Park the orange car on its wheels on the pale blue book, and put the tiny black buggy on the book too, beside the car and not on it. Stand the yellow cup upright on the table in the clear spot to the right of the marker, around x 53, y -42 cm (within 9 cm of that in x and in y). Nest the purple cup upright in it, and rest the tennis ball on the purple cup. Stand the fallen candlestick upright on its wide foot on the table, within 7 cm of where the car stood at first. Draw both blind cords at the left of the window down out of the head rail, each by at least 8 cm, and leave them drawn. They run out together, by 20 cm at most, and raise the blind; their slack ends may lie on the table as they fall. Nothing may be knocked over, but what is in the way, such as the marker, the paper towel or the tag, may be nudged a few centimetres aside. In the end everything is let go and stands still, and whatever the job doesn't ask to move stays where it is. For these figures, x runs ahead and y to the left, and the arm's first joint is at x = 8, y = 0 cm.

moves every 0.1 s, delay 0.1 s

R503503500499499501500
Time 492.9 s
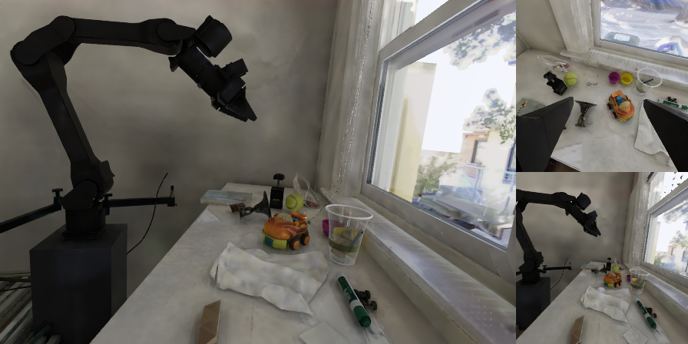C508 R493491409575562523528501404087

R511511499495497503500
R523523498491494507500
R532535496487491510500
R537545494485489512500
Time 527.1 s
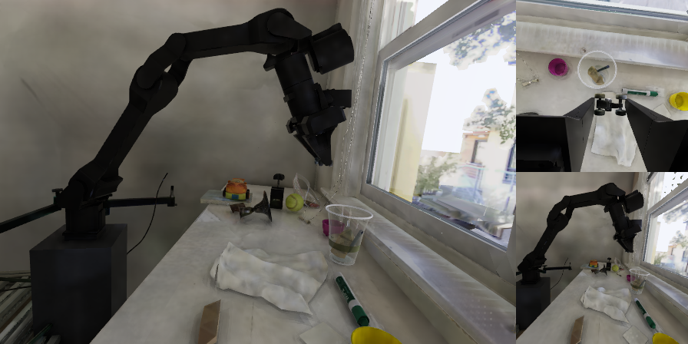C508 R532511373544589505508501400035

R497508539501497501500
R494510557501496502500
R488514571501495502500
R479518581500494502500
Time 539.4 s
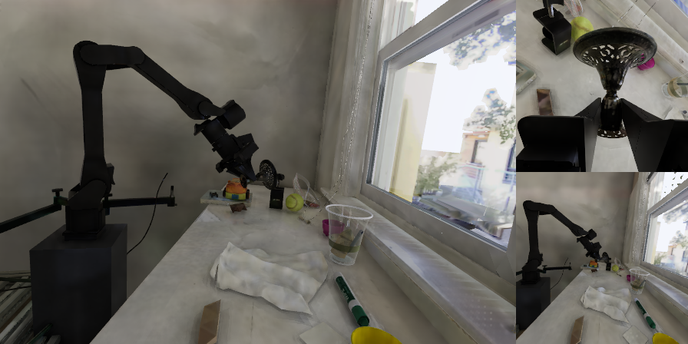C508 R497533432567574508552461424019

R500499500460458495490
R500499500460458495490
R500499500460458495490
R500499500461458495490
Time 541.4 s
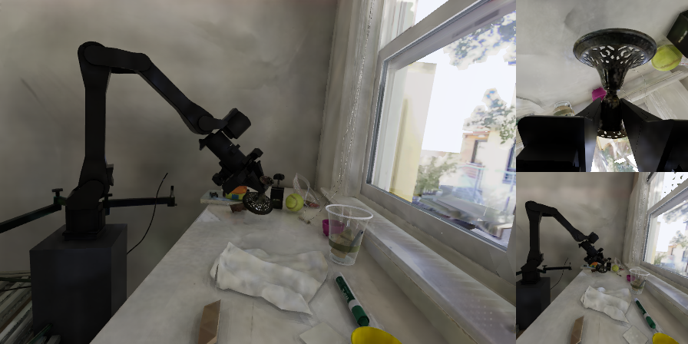C508 R508538421576565505524465590019

R519508463484495489490
R515507463483495489490
R511505464483496490490
R507503467484498492490
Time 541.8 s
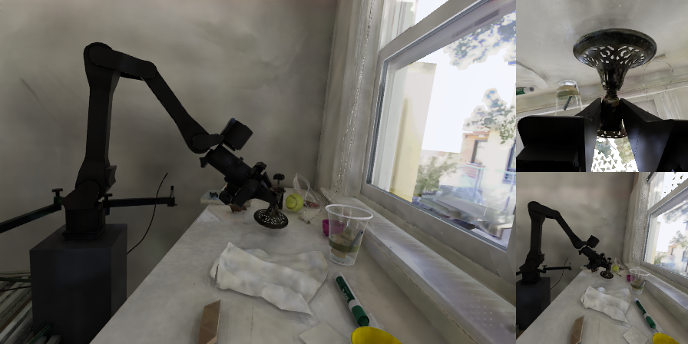C508 R515541407585553498513483598019

R505501472486499493490
R503501479489499495490
R501501486493499497490
R500500495
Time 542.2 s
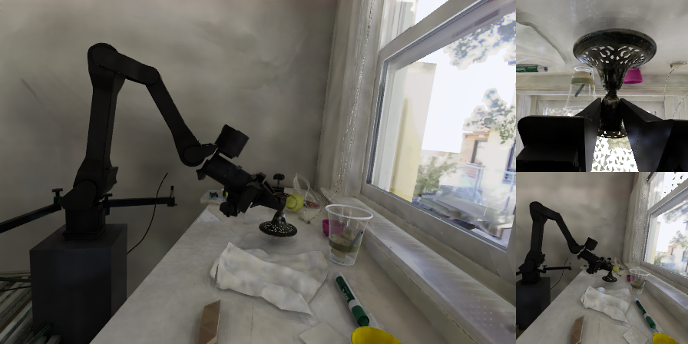C508 R517541397589544491510500600019

hold
hold
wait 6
R499505498
R497511497500500498490
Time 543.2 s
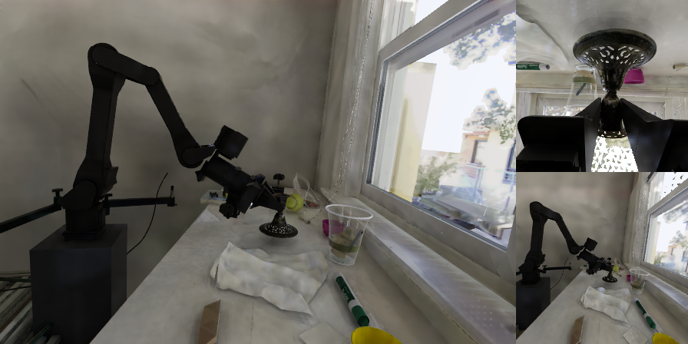C508 R517541396590543491509501600019

R497515498
R497514499
R499510500
R499508500
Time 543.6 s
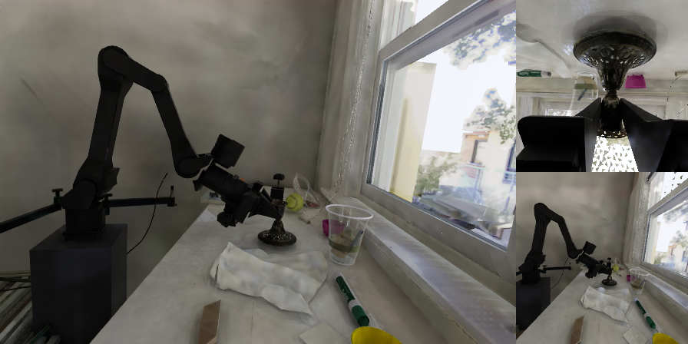C508 R516546395591542491510500600019

R500506500
R500505500
R499503500500500500536
R499502501500500501536
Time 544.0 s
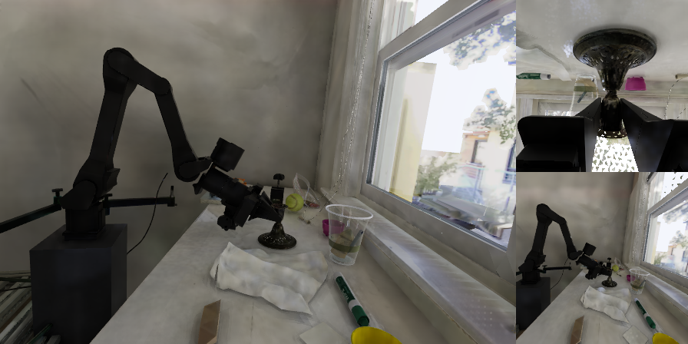C508 R517547395591541491509500600020

R499502500500500501532
R499501500500500500510
hold
hold
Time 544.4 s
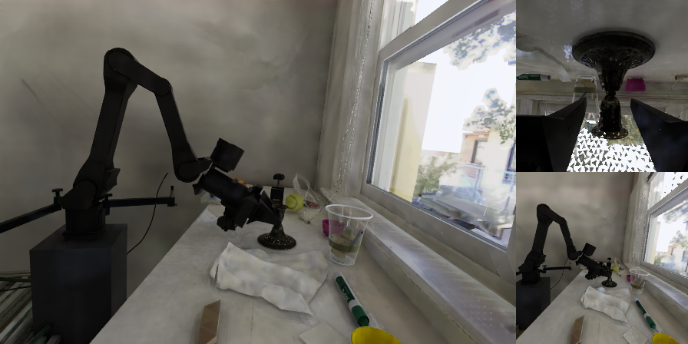C508 R516548395591541491509500600054

hold
hold
R495497501
R490495501
R486495501
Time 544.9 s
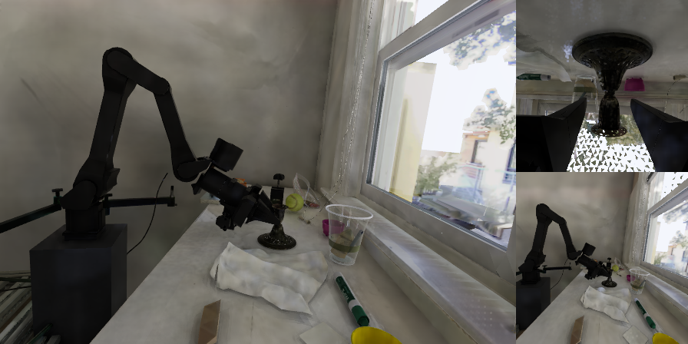C508 R515548396591541492509501600054

R486494501
R491496500
R492496500500500500476
R490494501500500500476
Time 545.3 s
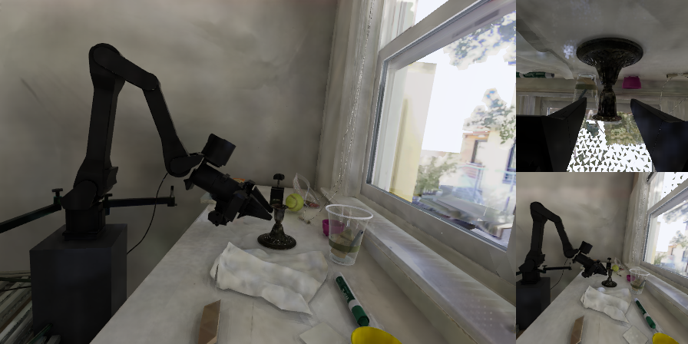C508 R511545396591541492509501600047

R490491500500500500489
R493488500500500500509
R494487500
R495486501
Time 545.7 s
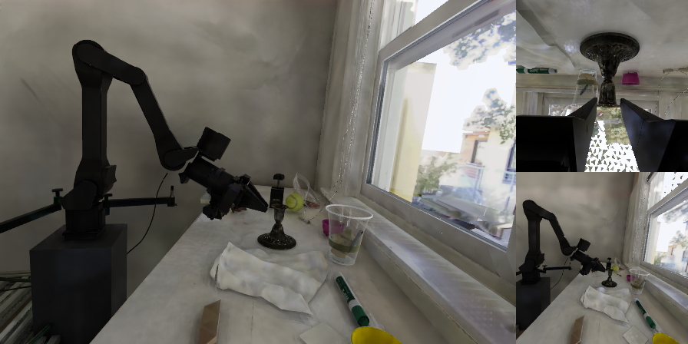C508 R507541396591541492509501600028

R495485501
R496485500
R497491499
R497491500
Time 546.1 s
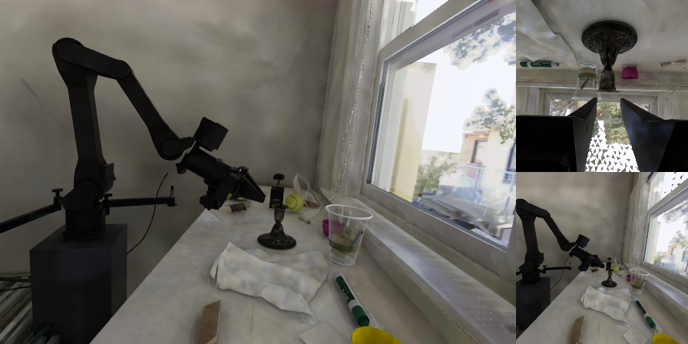C508 R506536396591541492509501600028

R496489500
R496486500
R496486500
R495486500
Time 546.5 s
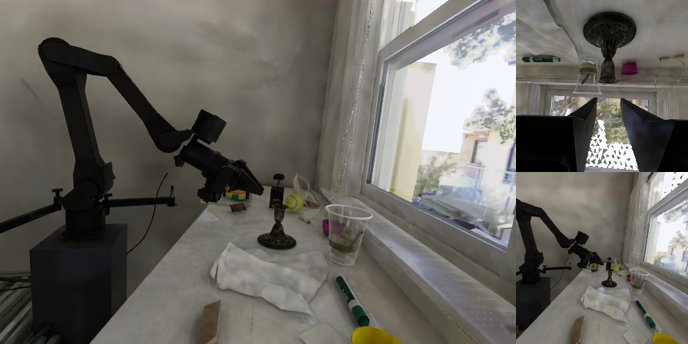C508 R504532397591541492509501600028

R495485501
R497491500
R499496500
hold
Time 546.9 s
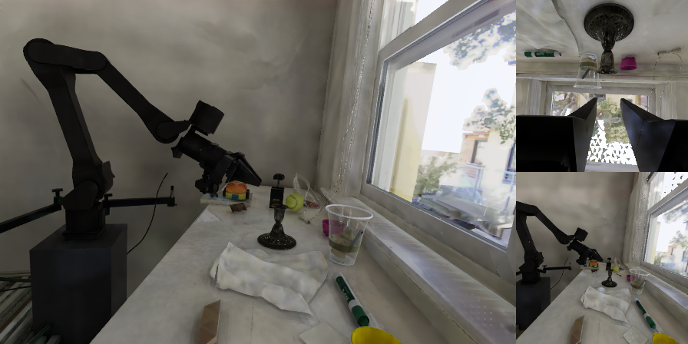C508 R503527397591541492509501600028

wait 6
R502500500501501501500
R505499502503501501500
R509499504506501502500
R513499506509501503500
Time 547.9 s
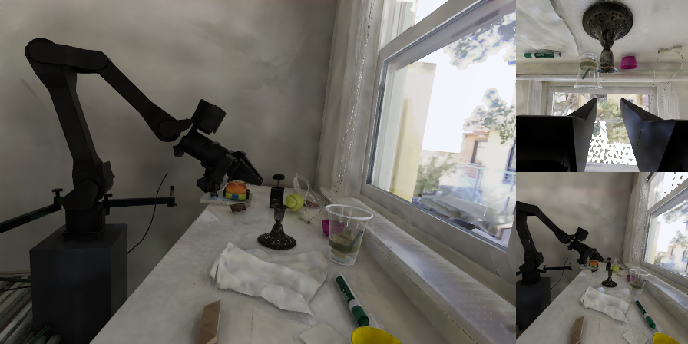C508 R504527397590542492510498599028

R516499509513502505500
R520499510515503506500
R523499511517504507500
R525500513519505508500
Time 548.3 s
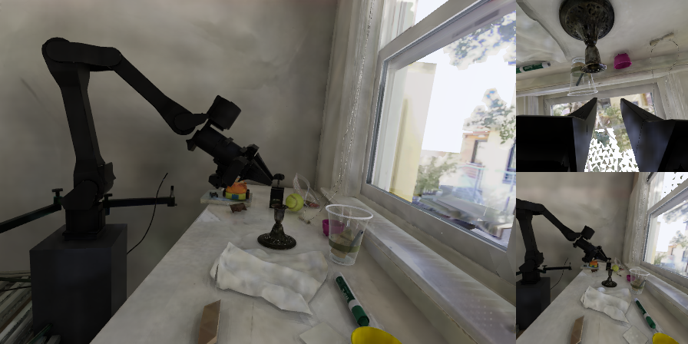C508 R511526400587549496515481597028

R526501513521506509500
R527503513522507511500
R528504513523509512500
R528505513525511513500
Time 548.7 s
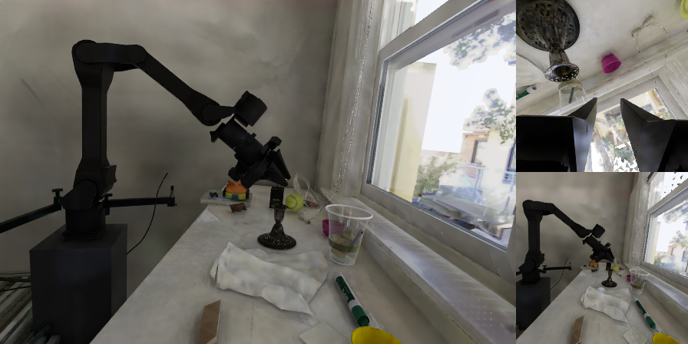C508 R521527405579561504528457586028

R527506512525512514500
R525508512525513515500
R524509512524514515500
R522510511524515516500
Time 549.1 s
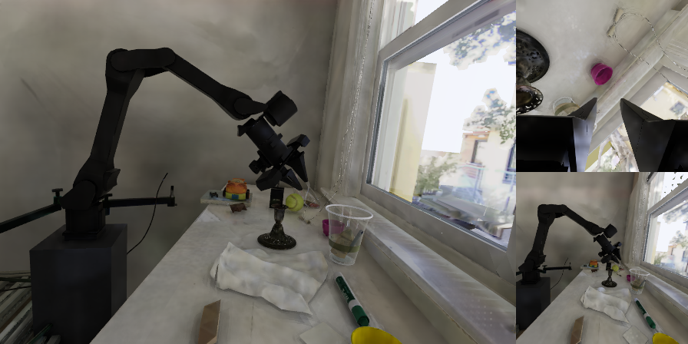C508 R532530410568572514552440561028

R520510509523516517500
R517511508522516517500
R515512507521516517500
R512512507519516517500
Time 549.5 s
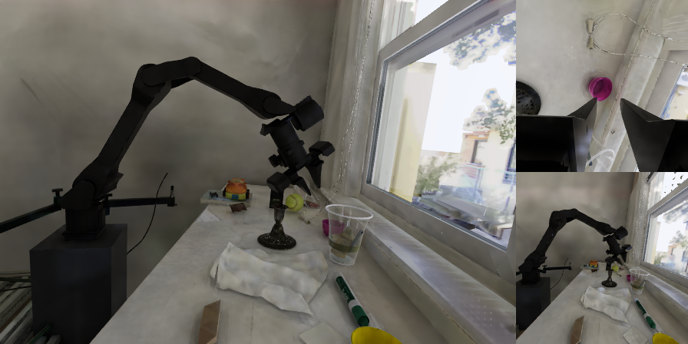C508 R539534414554581524576441527028

R510511506518516516500
R508511505516515515500
R506511504514514515500
R504509504512512513500
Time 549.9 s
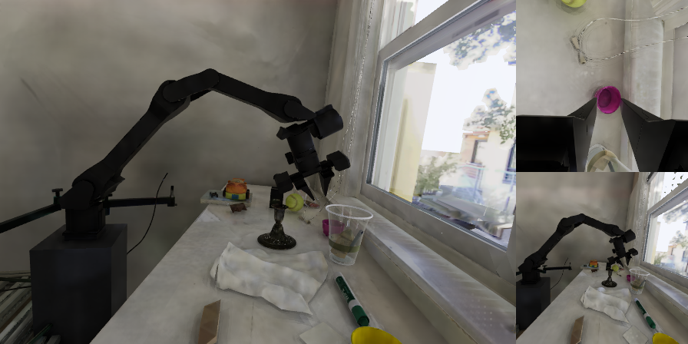C508 R543538416542585532590457495028

R503507503510511511500
R502507502508509509500
R501506501505506507500
R500503501503503504500
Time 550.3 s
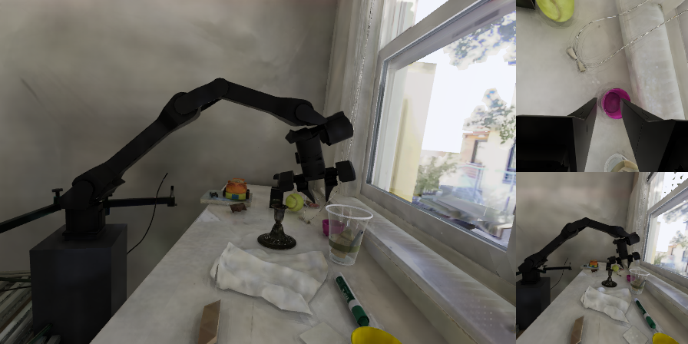C508 R544541417535586537593472477028

hold
hold
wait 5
R503505501501506502500
R504511503501512503500
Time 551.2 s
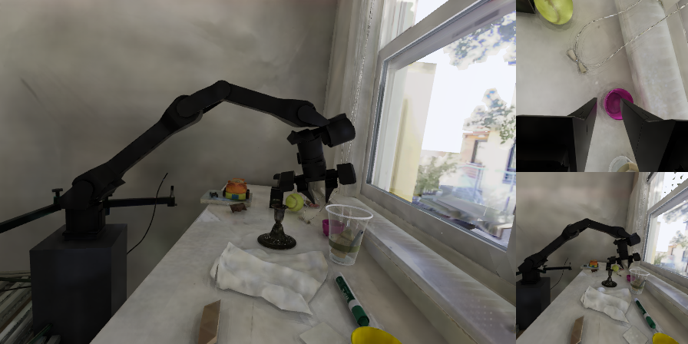C508 R544542417534586538593475475028

R505513503501516504500
R505513503501516504500
R505512501501515503500
R506512502501515503500
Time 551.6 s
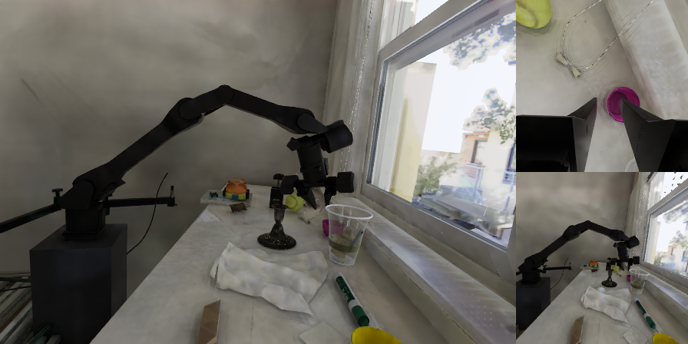C508 R546546418537587532587480456028

R504514502501513503500
R504512501501511502500
R503512500501506501500
R502511499
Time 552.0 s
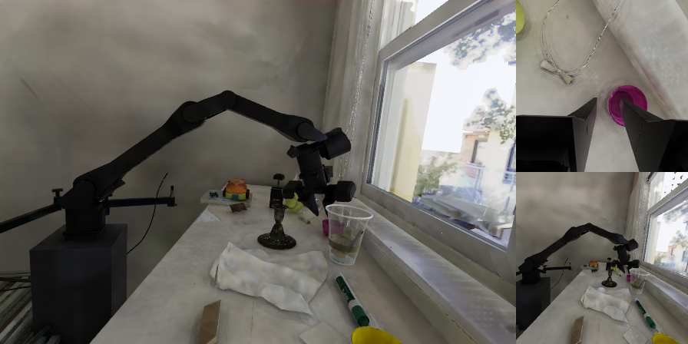C508 R548551419538588527579483442028

R501510499
R501509499
R501506500
R501505499
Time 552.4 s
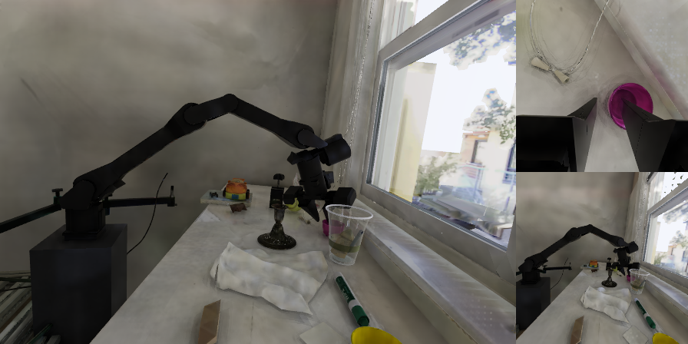C508 R548555419539588526579483440028

R501504499
R500503500
R500501500500500500495
R500501500499500501495
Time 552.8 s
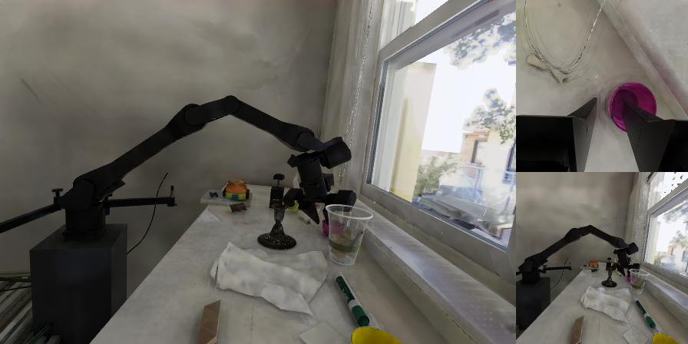C508 R548557418538588526579483440028

R500499500500500500494
R500499500500500500494
R500500499500501500494
R501499500500500500495
